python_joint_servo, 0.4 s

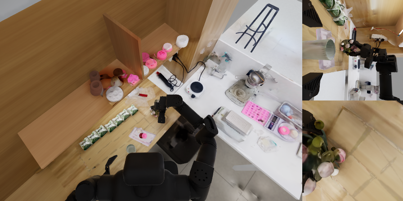R joints -59 -31 64 -75 45 -44 75, 520 -93 25, 23 7 -97, 7 99 9, 64. L joints 78 44 -3 -121 4 -45 5, 140 152 110, 81 -57 -16, -58 -82 0, 92. Camera 64 -39 1214, 41 0 -91, -2 -100 -1
right.servo_j([-1.029, -0.538, 1.115, -1.313, 0.790, -0.762, 1.314])
right.gripper.move(0.064)
left.servo_j([1.358, 0.767, -0.050, -2.106, 0.076, -0.794, 0.091])
left.gripper.move(0.092)

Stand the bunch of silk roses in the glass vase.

right.servo_j([-1.055, -0.561, 1.050, -1.397, 0.537, -0.716, 1.507])
right.gripper.move(0.024)
